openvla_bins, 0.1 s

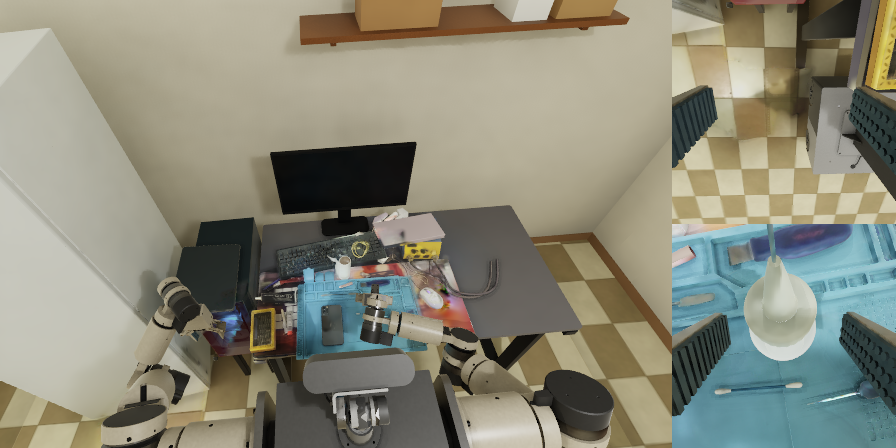R 141 280 1287, 8 17 98, 99 8 -9, 67. L -415 374 1132, 7 66 74, 99 -10 0, 76. Camera 1206, -3 -66 -75

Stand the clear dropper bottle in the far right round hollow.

128 128 129 128 128 128 229 128 128 128 128 128 128 255
